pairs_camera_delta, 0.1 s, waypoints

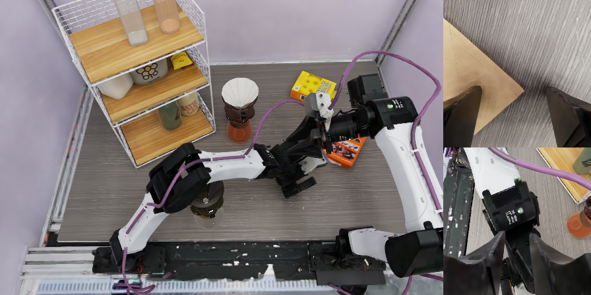R 163 -7 755, -92 17 34, 0 -89 46, 30. L 218 103 1014, 59 22 78, 31 83 -47, 72. Camera 958, -4 -50 -87

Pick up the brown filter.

R: position x=+0 y=+0 z=+0 rotation rx=-0.3 ry=-0.3 rz=+0.0 grip=+1 | L: position x=-11 y=-18 z=-12 rotation rx=-3.3 ry=-2.0 rz=+0.0
